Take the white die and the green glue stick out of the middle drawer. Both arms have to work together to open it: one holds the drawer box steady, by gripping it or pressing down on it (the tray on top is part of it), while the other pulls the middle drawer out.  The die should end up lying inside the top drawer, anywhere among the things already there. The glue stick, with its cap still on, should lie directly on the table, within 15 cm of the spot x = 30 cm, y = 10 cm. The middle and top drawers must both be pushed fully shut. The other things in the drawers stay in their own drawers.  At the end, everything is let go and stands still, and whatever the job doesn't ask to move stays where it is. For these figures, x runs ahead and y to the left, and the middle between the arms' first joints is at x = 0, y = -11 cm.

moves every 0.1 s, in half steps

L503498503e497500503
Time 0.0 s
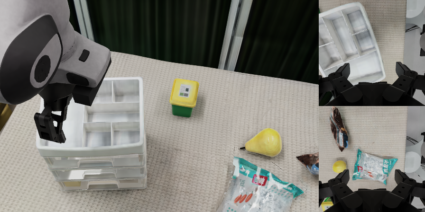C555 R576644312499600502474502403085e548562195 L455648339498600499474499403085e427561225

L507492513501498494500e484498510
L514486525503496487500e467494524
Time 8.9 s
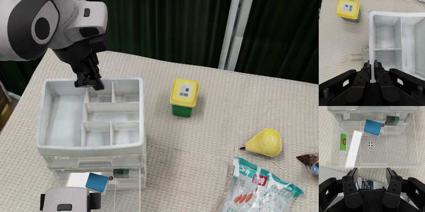C555 R461684298499592539600500503051e537556225 L463663372525597501503500400005e411558267

R504490577512500499483
R505514598514500499486
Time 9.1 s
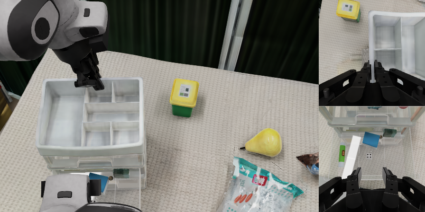C555 R462684307500590544600499503038e537556229 L463663372525597501503500400005e411558267

R498504579511500503500
R490492568513500503500
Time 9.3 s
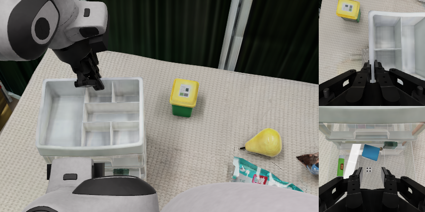C555 R461683315498588547600500503036e538556239 L463663372525597501503500400005e411558267

R496498561515500501500e556514622
R500508570514502499500e563522643
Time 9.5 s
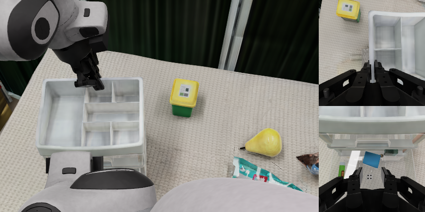C555 R461684318499587550600499503036e536557239 L463663372525597501503500400005e411558267

R499504591516502500500e584528677
R499496597517500502500e594528683
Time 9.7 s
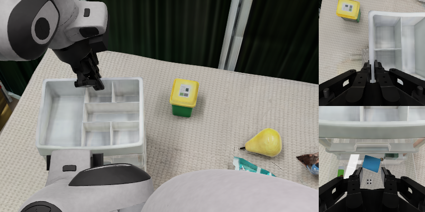C555 R461684322499585552600499503036e535558241 L463663372525597501503500400005e411558267

R498500587513500501500e599530682
R498506570509500502500e603532679
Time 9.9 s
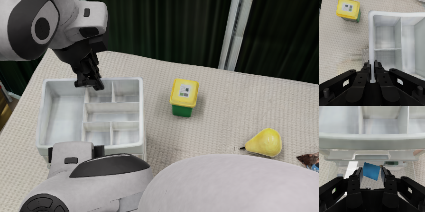C555 R461684326499584554600499503036e534558244 L463663372525597501503500400005e411558267

R498508566507500502500e607534678
R499506554505502503540e611530669
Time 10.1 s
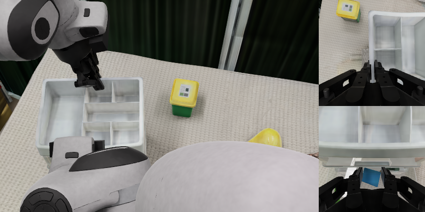C555 R461684330499583555600499503037e534559247 L463663372525597501503500400005e411558267

R499504537502502501540e612528656
R498506519500500502540e613526644
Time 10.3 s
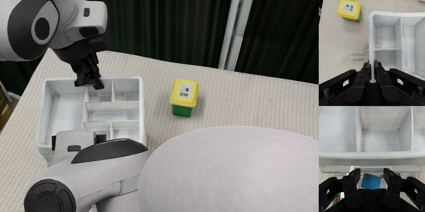C555 R461685333499583556600499503050e533559249 L463663372525597501503500400005e411558267

R498504509500500500538e612524633 L501502496
R499500504500500500531e613522629 L501502496
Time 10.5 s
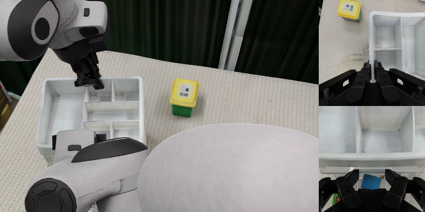C555 R461685333499583556600499503053e533560250 L463663372525597501503501400005e411558267

R499500504500500500531e613522629 L501502496
R499502486498500500531e610516615 L501502496
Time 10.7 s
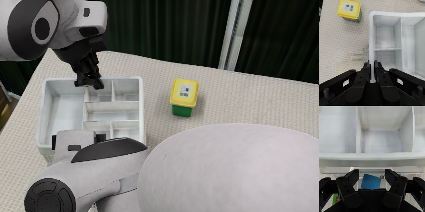C555 R461685333499583556600499503053e534560250 L463663372525597501503501400005e411558267

R501502469496500501531e609510601 L501502496
R500502442492500500531e602502580 L501502496
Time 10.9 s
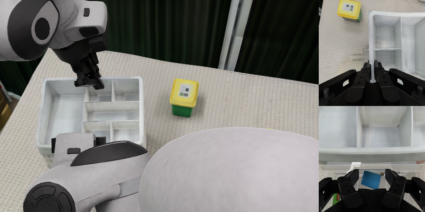C555 R461685330499584555600499503053e535559248 L463663372525597501503501400005e411558267

R502502430490500500531e589498561 L501502496
R501504436492500500531e574498550 L501502496
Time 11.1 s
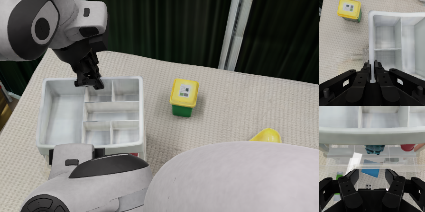C555 R461685323499585552600499503053e537558246 L463663372525597501503500400005e411558267

R500504451494500499531e557498540 L501502496
R500504475496500501531e547502548 L501502496
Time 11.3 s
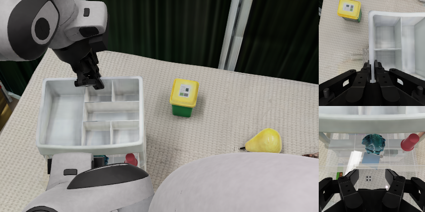C555 R462685319499586551600499503053e538557245 L463663372525597501503500400005e411558267

R500504490496500501531e542504554 L501502496
R500504498498500500531e540504556 L501502496
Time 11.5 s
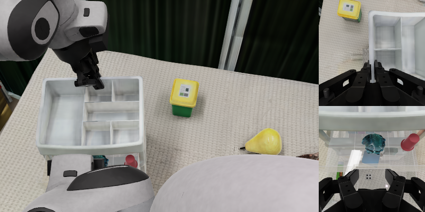C555 R462685318499586550600499503053e539557244 L463663372525597501503500400005e411558267

R500504498498500500531e540504556 L501502496
R500504498500500500531e540504556 L501502496
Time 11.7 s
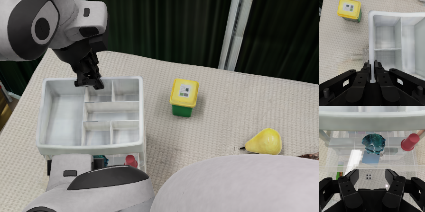C555 R462685318499586550600499503053e539557244 L463663372525597501503500400005e411558267

R500504498500500500531e540504556 L501502496
R500504498500500500531e540504556 L501502496
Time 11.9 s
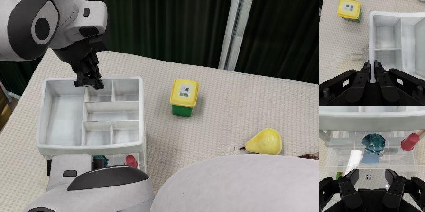C555 R462685318499586551600499503053e539557244 L463663372525597501503500400005e411558267

R500504498498500500531e540504556 L501502496
R500504498498500500496 L501502496
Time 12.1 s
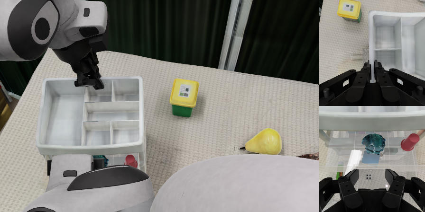C555 R462685318499586550600499503053e539557244 L463663372525597501503500400005e411558267

R500506498 L501502496
R499522496 L501502496
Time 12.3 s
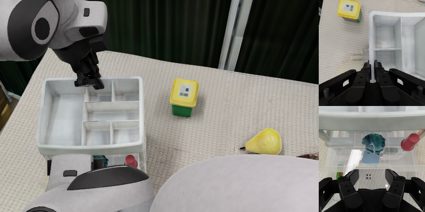C555 R462685318499586550600499503053e538557245 L463663372525597501503500400005e411558267

R496538493 L501502496
R490542478488500501490 L501502496
